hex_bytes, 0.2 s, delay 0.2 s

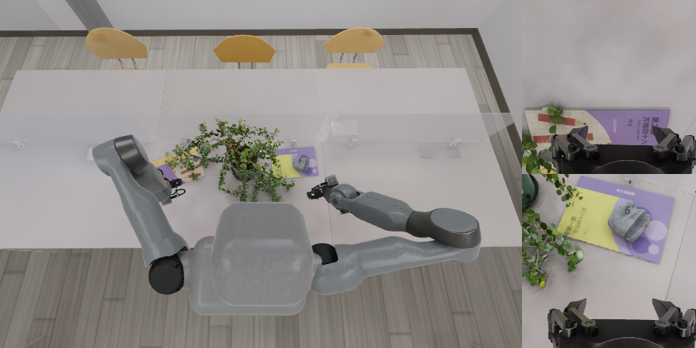R 264 1197 342, -15 93 35, 92 0 38, 89. L -468 1256 384, -14 93 33, -93 0 -37, 89. Camera 1338, 0 94 33, 100 0 0

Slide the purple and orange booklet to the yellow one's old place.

80080080080080080000D8918DB64E8099457ED000
